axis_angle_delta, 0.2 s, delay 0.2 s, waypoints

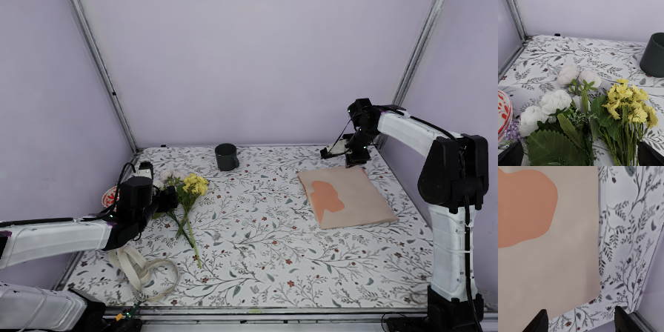R 508 -321 126, 39 3 -92, 92 9 39, 56. L 355 322 129, 91 8 -40, 10 -99 3, 93. Camera -168 25 674, 76 1 -65, 0 -100 -2

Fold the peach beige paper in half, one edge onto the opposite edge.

done
